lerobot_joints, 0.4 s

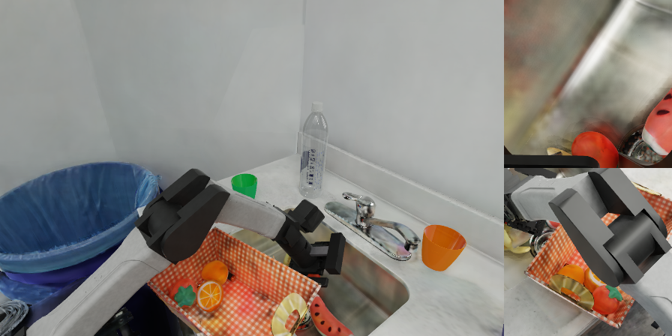R joints 5 152 111 -20 17 59, 575 37 -118, 48 -25 -84, -78 -57 -28, 63. Camera 188 -333 515, 45 75 -49, 85 -53 -4
{"j1.pos": 4.9, "j2.pos": 152.2, "j3.pos": 110.7, "j4.pos": -19.7, "j5.pos": 16.7, "j6.pos": 58.7, "grip.pos": 85}

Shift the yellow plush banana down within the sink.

{"j1.pos": 5.7, "j2.pos": 141.4, "j3.pos": 101.9, "j4.pos": -21.8, "j5.pos": 15.5, "j6.pos": 56.5, "grip.pos": 84}
